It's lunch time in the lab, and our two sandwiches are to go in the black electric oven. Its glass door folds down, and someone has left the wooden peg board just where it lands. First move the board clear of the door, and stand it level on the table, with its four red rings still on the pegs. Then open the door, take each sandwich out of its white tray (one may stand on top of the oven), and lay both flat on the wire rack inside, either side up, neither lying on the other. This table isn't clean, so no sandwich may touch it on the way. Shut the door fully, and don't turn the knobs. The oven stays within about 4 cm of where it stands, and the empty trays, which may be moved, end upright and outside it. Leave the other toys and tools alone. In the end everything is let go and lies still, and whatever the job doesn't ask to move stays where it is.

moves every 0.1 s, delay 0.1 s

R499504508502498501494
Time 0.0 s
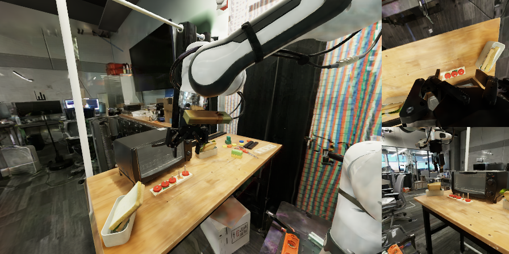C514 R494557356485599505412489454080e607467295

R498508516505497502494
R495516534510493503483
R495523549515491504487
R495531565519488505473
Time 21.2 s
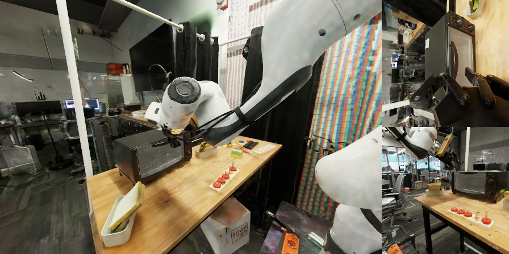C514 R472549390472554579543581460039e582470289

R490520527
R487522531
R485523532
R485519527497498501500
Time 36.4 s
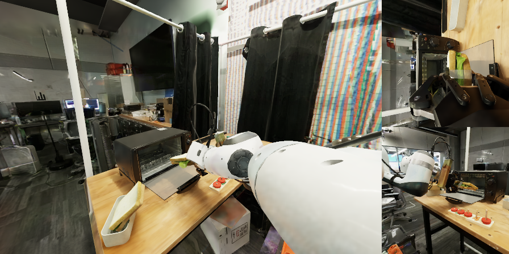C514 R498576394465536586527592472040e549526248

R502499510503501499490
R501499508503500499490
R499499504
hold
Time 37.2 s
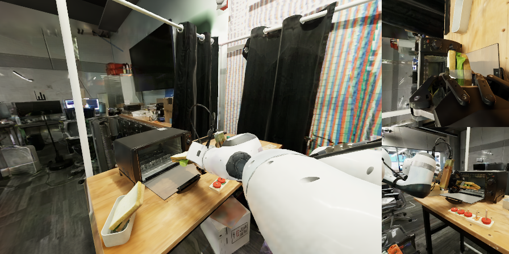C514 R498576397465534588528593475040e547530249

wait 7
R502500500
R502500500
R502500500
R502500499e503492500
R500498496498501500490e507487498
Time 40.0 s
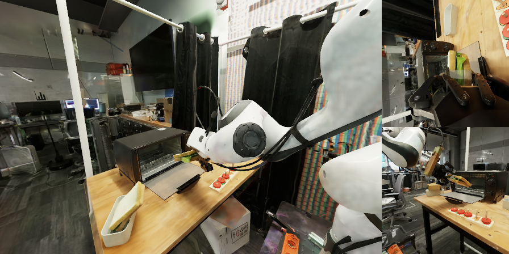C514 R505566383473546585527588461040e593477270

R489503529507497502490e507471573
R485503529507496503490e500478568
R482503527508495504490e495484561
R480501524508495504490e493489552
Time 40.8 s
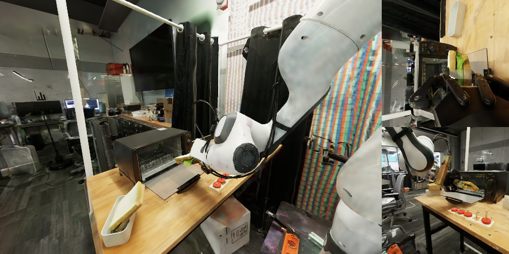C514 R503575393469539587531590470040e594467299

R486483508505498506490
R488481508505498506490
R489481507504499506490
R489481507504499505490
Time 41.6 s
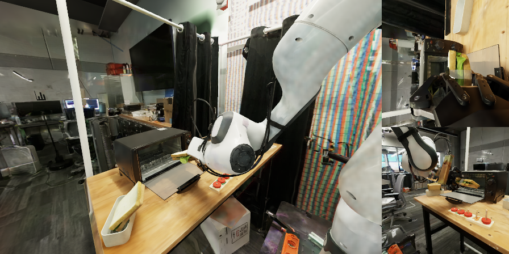C514 R499571396466535587527593474040e593466302

R501499499
R501499499
R502499499
R502499499
R502499499
R502499499
R502499499
R502500499
R502500499
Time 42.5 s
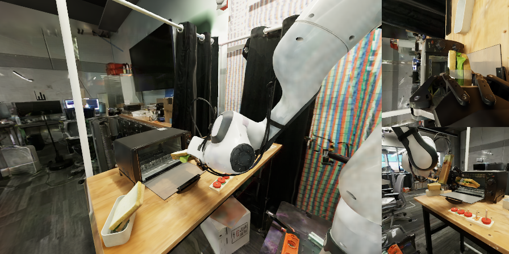C514 R499570396465534587527593474040e593466301

R502501499
R502501499
hold
hold
hold
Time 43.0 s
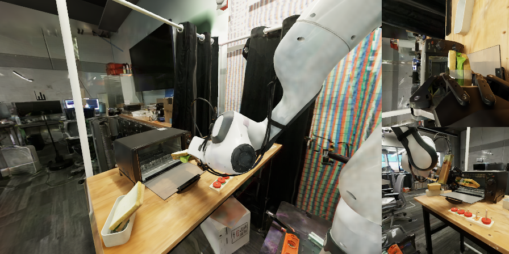C514 R500571396465534587527593475039e593466302

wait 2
R492503507500499500490
R486506513500498500490
R472511527499496501490
R460518540498495502490
R452525550496495502490
R447531555495495502490
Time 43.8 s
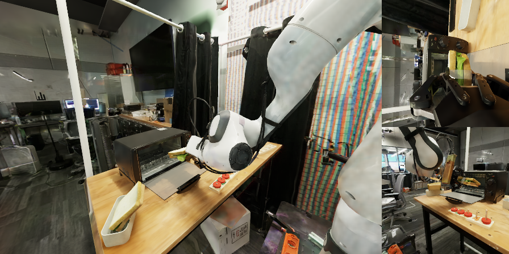C514 R493570401460532586528593478039e589467309

R450533551495496501490
R454532546496498501490
R461528538497499501490
R467524531
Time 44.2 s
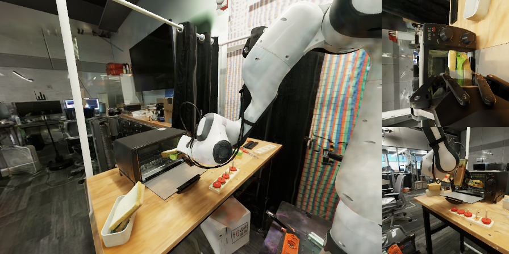C514 R482576413457534583527593475039e582470324

R477519523
R485514517
R491511512
R494508510
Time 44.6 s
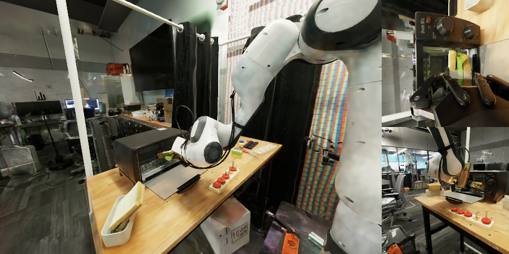C514 R477579416456535583526593474039e578472331

R495507509501500498514
R496507508500500498514
R497506506500500499514
R498505503500500499509
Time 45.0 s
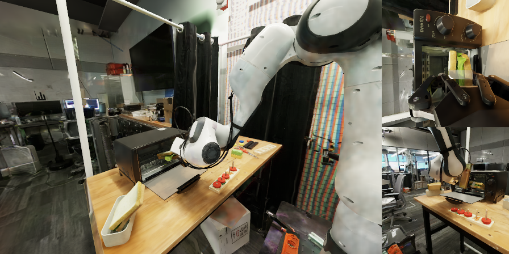C514 R476580418457535583527593475053e577473333

R498506502499501498500
R497507501499503496500
R496509503498505495500
R496512503497507493500
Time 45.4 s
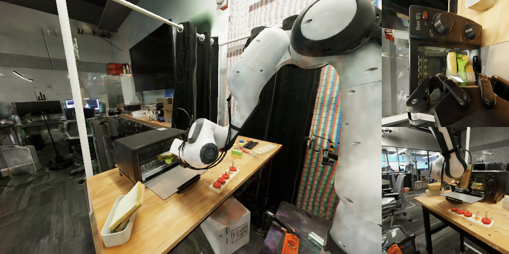C514 R476582420459537583530592474054e575475336

R494513502496508493511
R494513501496507494511
R495509499497505496515
R497505498498503498507
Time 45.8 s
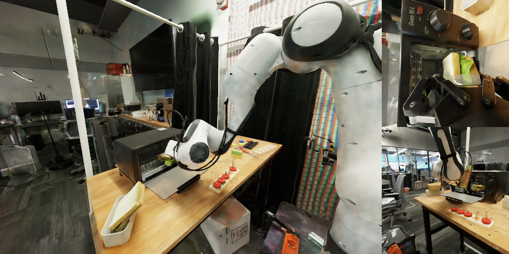C514 R474586422466542584534589470066e573477339

R499502497499503499506
R500499496
R501498496
R501498495
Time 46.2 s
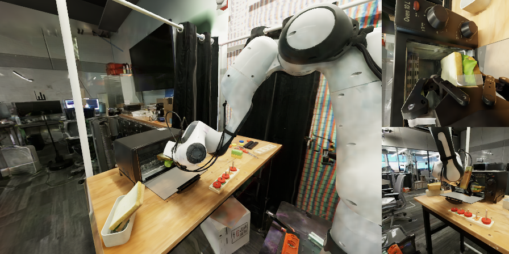C514 R474587422468542585535589469072e572477340

R501498496
R501498497
R502498498
R503497499
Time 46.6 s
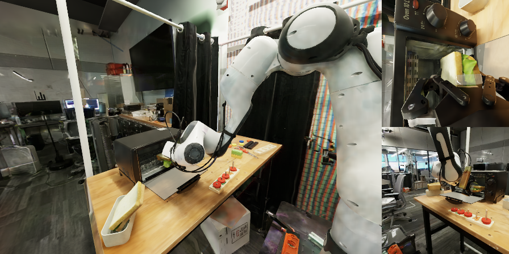C514 R473587421469543585534588468072e572477339

R509497494
R516497488
R524496480
R531495473
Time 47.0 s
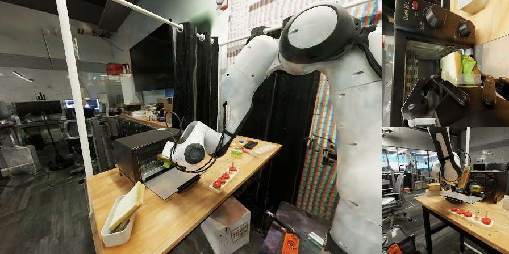C514 R475587420469543585535588468072e573476338

R536493468501500502495
R538491465501500503495
R535489467502500504490
R530488470503500505495
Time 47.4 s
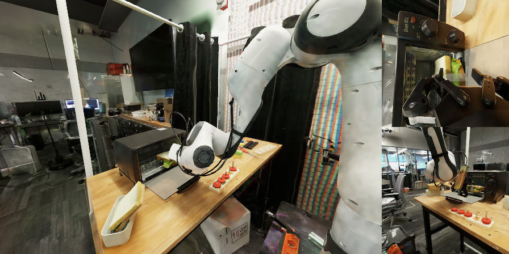C514 R483587412469543585535588468066e576473331

R521490478503500504460
R514492486502499503460
R508495492502499503460
R505497495501499503460
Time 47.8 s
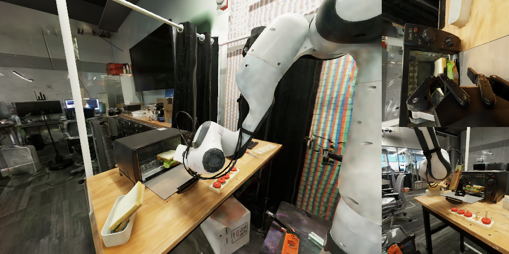C514 R488585408469541586534589469040e579470325

R503498496501499503460
R502498496501499503469
R501498496501499502478
R501498497501499501488
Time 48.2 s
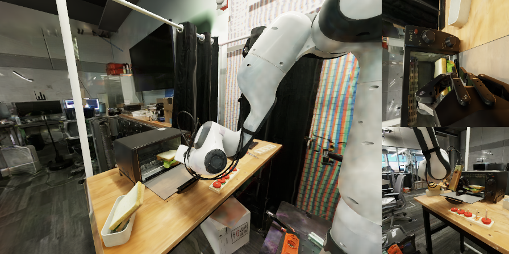C514 R488585407468540586532590470001e580470324

R501498499
hold
R501500502
hold
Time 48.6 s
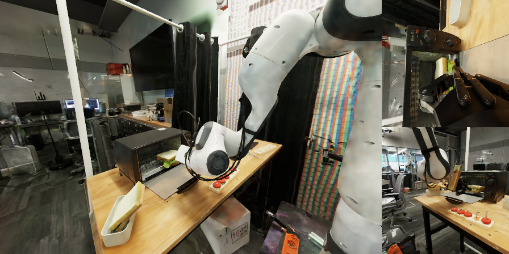C514 R489584406468539586532590471000e580470324

hold
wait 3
R491501503
R483501505
R475501509
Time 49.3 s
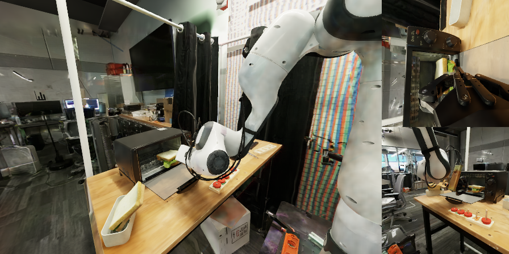C514 R488583406467539586532590471000e580470324

R468503512
R467506516
R469509519
R471511521498501498500
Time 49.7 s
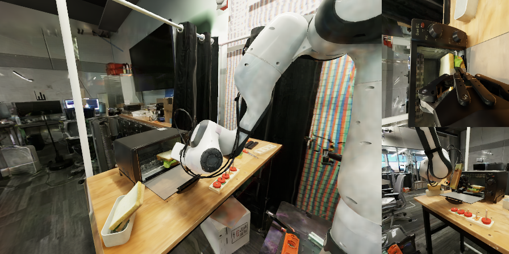C514 R481582409466538586530591472000e578471327

R473511522498501497500
R475511524498501497500
R476512525498501497500
R477513526497502497500
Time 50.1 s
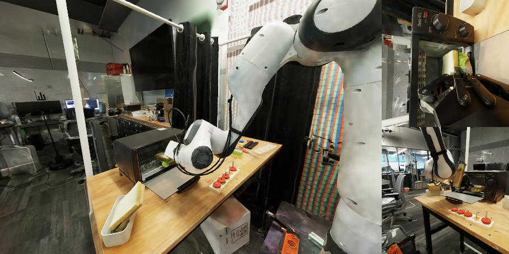C514 R475581414465537586530591473000e575474332

R477514526497501497500
R478514525497501497500
R479515523497501497500
R484515517497501497500
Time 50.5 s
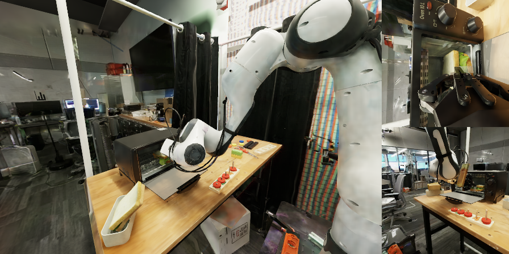C514 R470581419466537586529592473000e573476337

R488515512497501496500
R492516509497501496500
R494515507497501496500
R496515506497501497500
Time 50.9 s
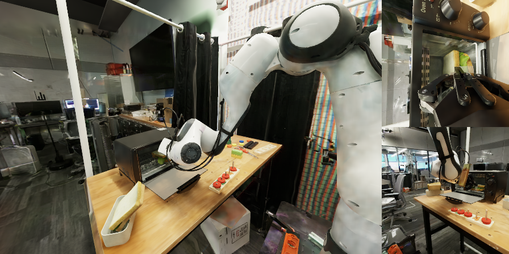C514 R468581421466537586530592473000e571477339

R496514505497501497500
R496513505497501497500
R496512503498500498500
R497511502
